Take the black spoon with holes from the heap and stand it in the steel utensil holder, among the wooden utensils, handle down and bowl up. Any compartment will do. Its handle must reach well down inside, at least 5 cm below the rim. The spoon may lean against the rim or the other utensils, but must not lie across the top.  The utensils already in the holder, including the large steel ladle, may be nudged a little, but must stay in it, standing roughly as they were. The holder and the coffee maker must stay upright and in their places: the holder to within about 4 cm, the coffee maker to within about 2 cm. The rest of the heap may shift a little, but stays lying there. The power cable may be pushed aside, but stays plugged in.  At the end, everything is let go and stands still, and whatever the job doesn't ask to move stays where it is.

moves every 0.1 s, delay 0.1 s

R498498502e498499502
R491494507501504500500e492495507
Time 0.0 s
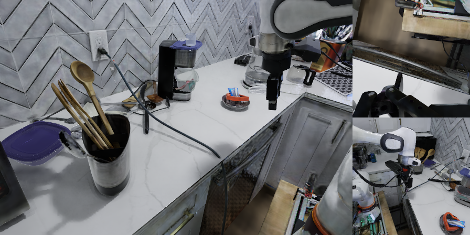C532 R582576398524597498455509411089e636499303

R479487515502508501500e483489516
R464480525503513501500e471482527
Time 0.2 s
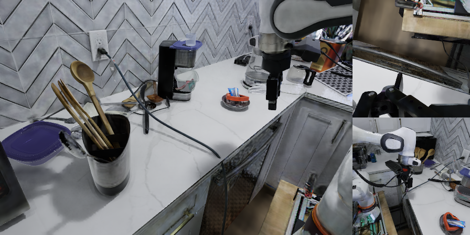C532 R581575398524597498454509412089e636499304

R447474534504517502500e458477540
R431472542504521502500e444474551
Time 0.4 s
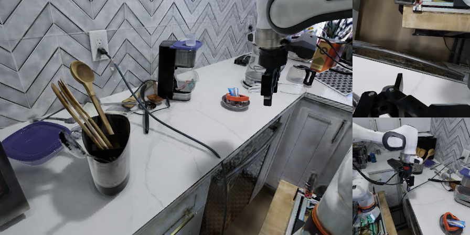C532 R577573401523597499448511415089e633497306

R416475548503524502500e432475561
R402480551503526502500e422479569
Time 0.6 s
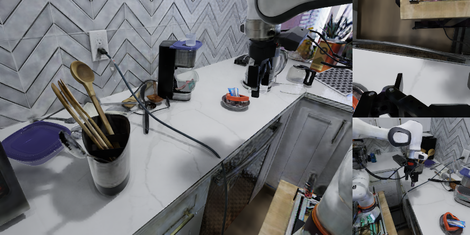C532 R568568406520598499440512421089e627494312

R391487552502527502500e415487575
R382496550501527503500e410496578
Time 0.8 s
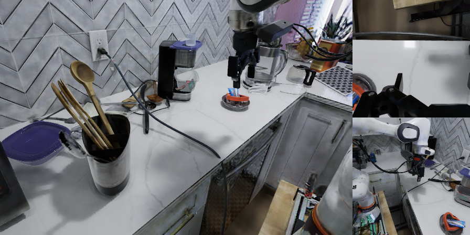C532 R555565412518598499430512430089e618491320

R377505546499527504500e409507578
R375514541498527504500e410518576
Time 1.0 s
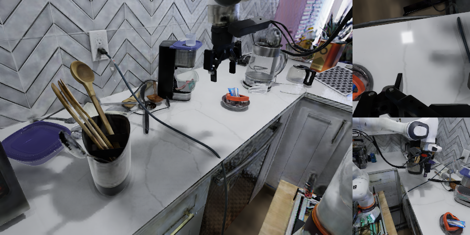C532 R539565418516599498421512439089e607490330

R378521536497526505500e413527572
R385527530496525505500e419535566
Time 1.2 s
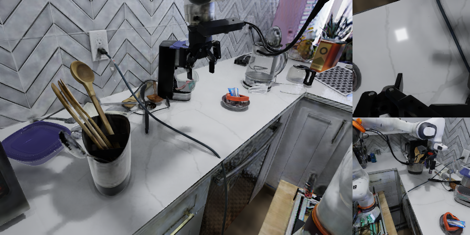C532 R521567423513599496414509450089e595491339

R394529524495523505500e427540558
R406529517495521504500e436542550
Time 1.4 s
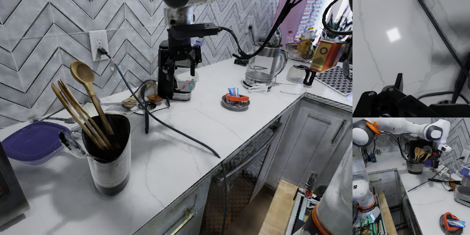C532 R505572426510599493408506461089e584495348

R419525512495518504500e447540541
R436520508496514503500e459535532
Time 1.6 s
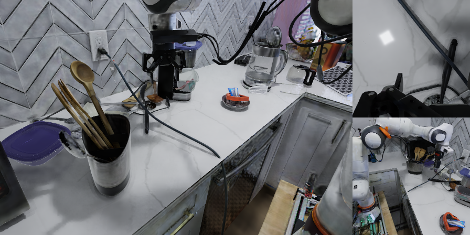C532 R492577428507599490405503470089e576500355

R455511506497510503500e471526522
R473503505498507502500e483517514
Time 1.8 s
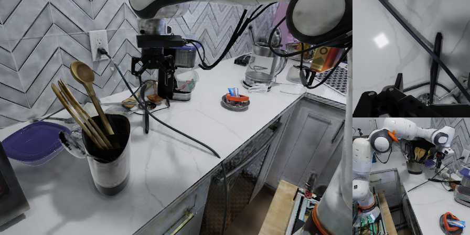C532 R483581429505599488403502476089e570505359

R486497503498504501500
R493494501498503501500
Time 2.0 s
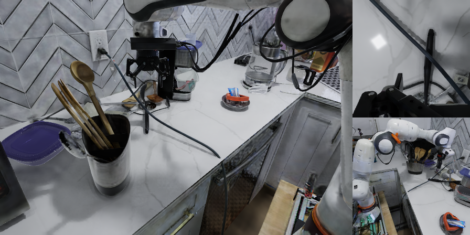C532 R479583430504599488402501478089e568507361

R496494499498502500500
R497495498
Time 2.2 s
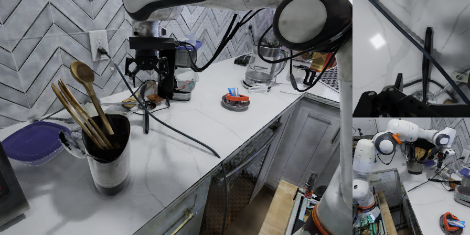C532 R478583430503599488402500479089e567508361

R498496498
R498497499
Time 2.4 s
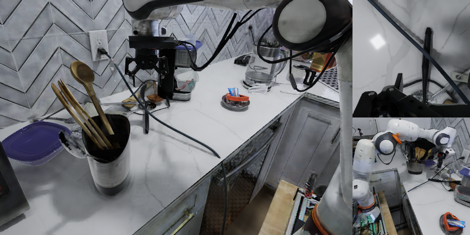C532 R478582430503599487402500479089e567508361

R498499499
hold
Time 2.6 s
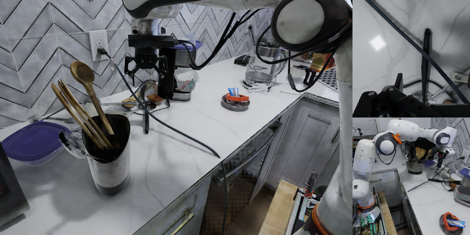C532 R478581430503599487402500480089e567508362

hold
hold
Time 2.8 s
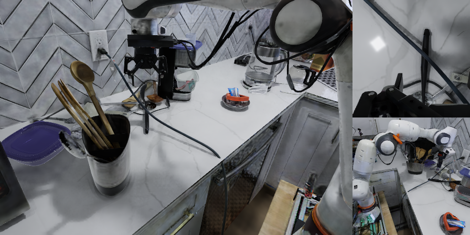C532 R478582430503599486402501480089e566509362

hold
hold
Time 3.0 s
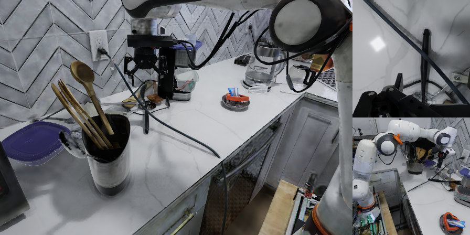C532 R478582430503599486402500480089e566509362

hold
hold
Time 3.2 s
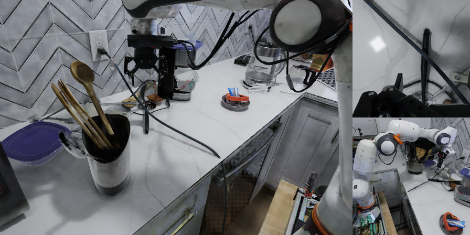C532 R478582430503599486402500480089e566509362

hold
R499505514500500501483
R496510528500499500483
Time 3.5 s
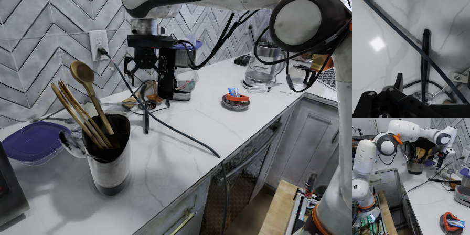C532 R478582430503599486402500480088e566509362

R495512533500499500484
R492517540500498500477
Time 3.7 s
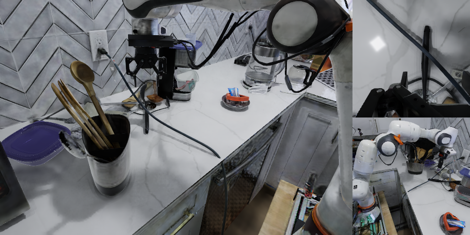C532 R478582433503599486402500481074e565511364

R490520544500497500482
R490517539500496500486
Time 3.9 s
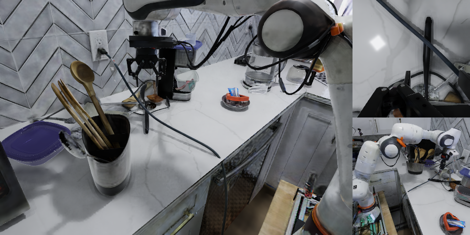C532 R477584438503599486402500482063e563514367

R489522539501496500482
R488526539501496500487
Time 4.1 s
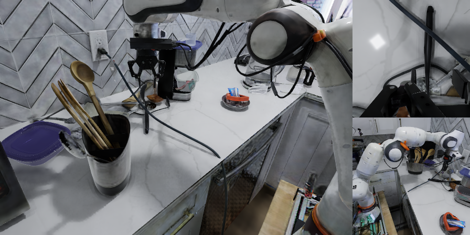C532 R477587444503599485402500481054e561520372

R490520529501496500486
R492525524501496500492
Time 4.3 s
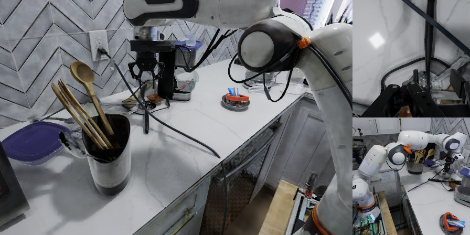C532 R476592449503599485402500481040e558526376

R493526519502496500500
R494526515502497500500
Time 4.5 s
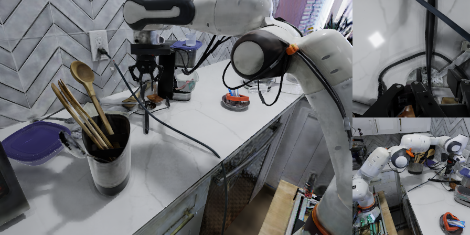C532 R475596452503599484402500480040e557530378

R495524512502497501500
R495521511502497501500
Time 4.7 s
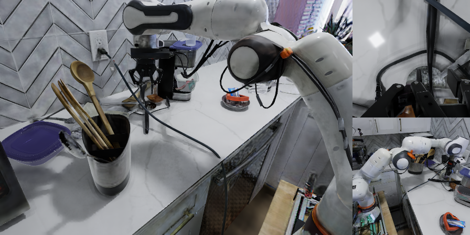C532 R475599453504599484402500480040e556532379

R495518510503497501500
R495515508503497501500
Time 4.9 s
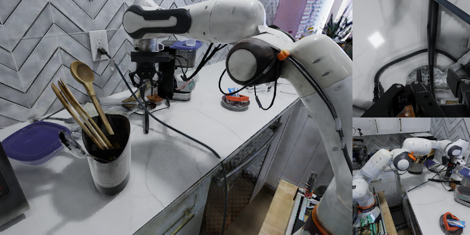C532 R475602454504599484402501480040e556534380

R495513507503497501500
R496512507503497501500
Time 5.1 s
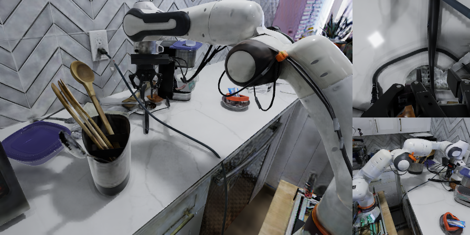C532 R474604454504599484402500480040e556535380

R497512506503497501500
R497512506503497501500
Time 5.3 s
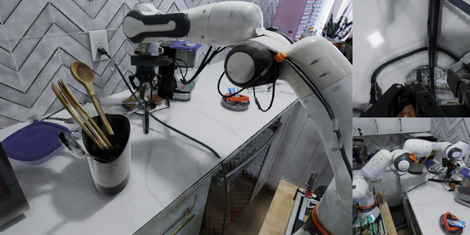C532 R474605454503599484402500480040e555535380

R498511505502497501500
R499508504502497501500
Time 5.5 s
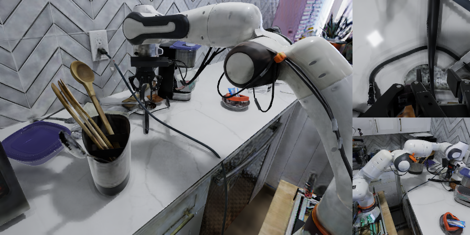C532 R474606455503599484402500480040e555536380

R499506504502497501500
R499504504502497501500
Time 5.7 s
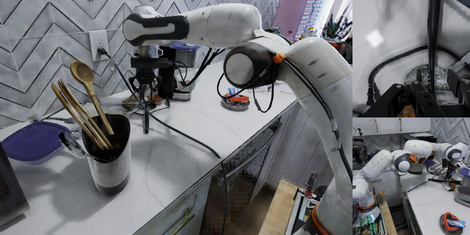C532 R474607455503599484402500480040e555536381

R499504503502497501500
R498504503502497501500
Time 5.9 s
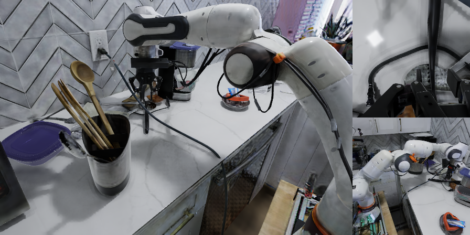C532 R474607455503599484402500480040e555536381

R499503502
R500502501
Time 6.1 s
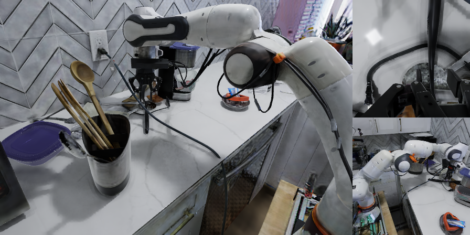C532 R473608456503599485402499479040e555536381

hold
hold
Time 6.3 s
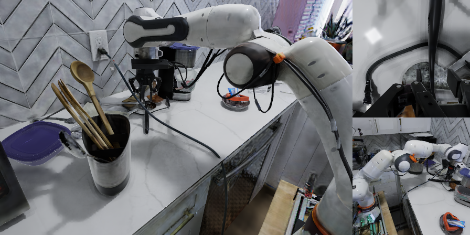C532 R473608456502599485402499478040e555536381

R500498498
R500497498
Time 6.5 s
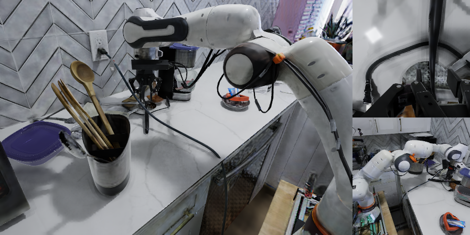C532 R473609456503599486403499477040e555536380

R501497498
R501498499
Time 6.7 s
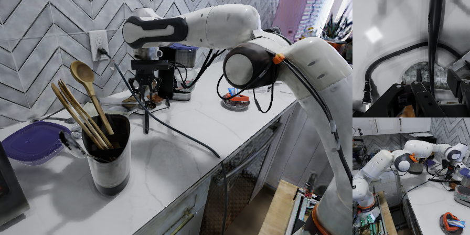C532 R473608456503599486403499477040e555536380

R502498499
hold
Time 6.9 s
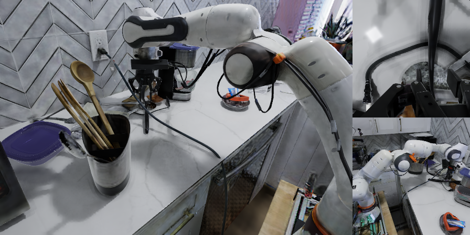C532 R473608456503599486403500477040e555536380

hold
hold
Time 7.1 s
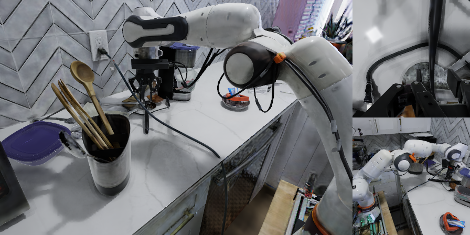C532 R474608456503599486403500477040e555535380

hold
hold
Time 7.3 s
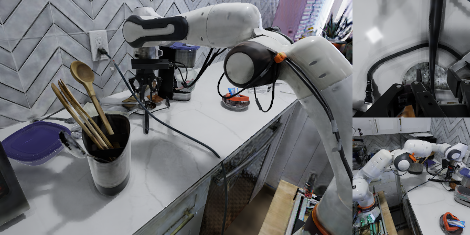C532 R474608456503599486403500477040e555535380

hold
R499507500
R499512500
R499516499
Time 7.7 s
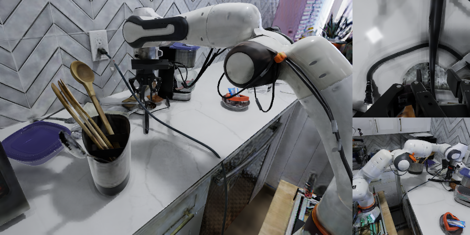C532 R474609456503599486403500477040e555535380

R499516499
R498514499
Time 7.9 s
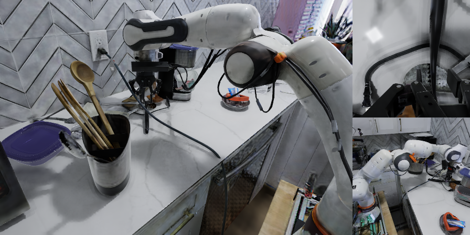C532 R474611456503599486403500478040e555535380

R498511499
R498510499
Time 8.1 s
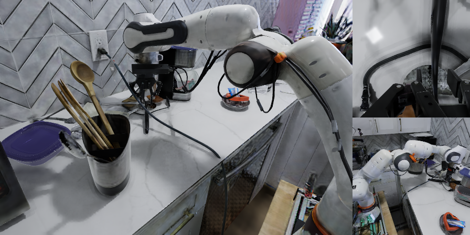C532 R474613456503599486402500478040e555535380

R497509500
R497508500500500500493
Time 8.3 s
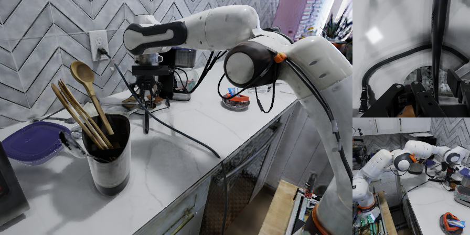C532 R474614455503599486402500478040e555535380

R497507500500500500493
R497506500500500500486
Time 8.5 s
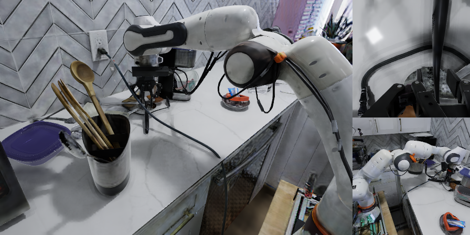C532 R474615455503599486402500478036e555535380

R497505500501500500492
R496504501501500500469
